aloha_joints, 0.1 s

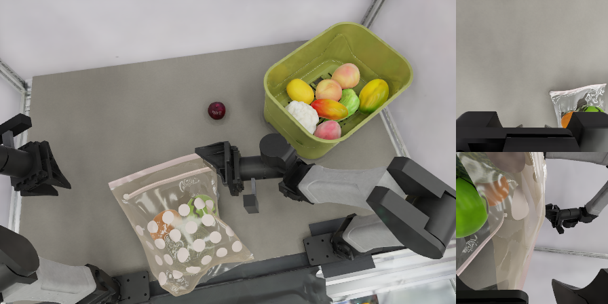R joints 40 87 27 46 -41 -100, 263 14 154, 15 97 -19, 2 19 98, 70. L joints 23 98 83 -79 18 13, 245 364 142, 5 -31 -95, 18 -93 31, 36. Camera -10 10 826, 37 -8 -92, -19 -98 1
[0.410, 1.714, 1.447, -1.381, 0.310, 0.224, 0.49, 0.691, 1.515, 0.467, 0.801, -0.710, -1.745, 0.95]

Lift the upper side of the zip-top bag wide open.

[0.410, 1.714, 1.447, -1.381, 0.310, 0.224, 0.49, 0.674, 1.303, 0.542, 0.571, -0.858, -1.702, 0.97]
